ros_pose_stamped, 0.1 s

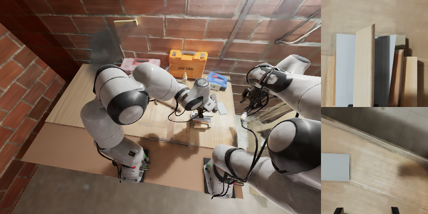R 375 -407 218, -4 13 -99, -94 -34 -1, 50. L 338 -153 112, 1 -18 -98, -100 -6 0, 20. Camera -99 20 929, 49 13 -86, 14 -99 -7
right_pose: {position: {x: 0.3752, y: -0.4068, z: 0.2182}, orientation: {x: -0.816, y: 0.573, z: 0.055, w: 0.042}}
right_gripper: {position: 0.0502}
left_pose: {position: {x: 0.3377, y: -0.1531, z: 0.1118}, orientation: {x: 0.723, y: -0.685, z: 0.067, w: 0.060}}
left_gripper: {position: 0.0196}

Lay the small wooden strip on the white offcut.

right_pose: {position: {x: 0.3749, y: -0.4067, z: 0.2181}, orientation: {x: -0.816, y: 0.574, z: 0.056, w: 0.042}}
right_gripper: {position: 0.0496}
left_pose: {position: {x: 0.3381, y: -0.1548, z: 0.0888}, orientation: {x: 0.724, y: -0.684, z: 0.065, w: 0.061}}
left_gripper: {position: 0.0003}
